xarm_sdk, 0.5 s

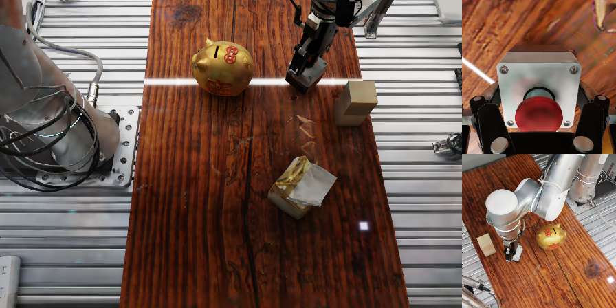R 545 187 70, 0 0 -100, -70 -71 0, 72. Camera 361 -312 725, -1 37 -93, 100 1 -1
arm.set_servo_cartesian([545.0, 186.8, 70.5, 179.9, 0.2, -44.8])
arm.set_gripper_position(655)

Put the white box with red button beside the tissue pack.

arm.set_servo_cartesian([520.5, 135.5, 89.0, 179.9, 0.1, -44.8])
arm.set_gripper_position(298)
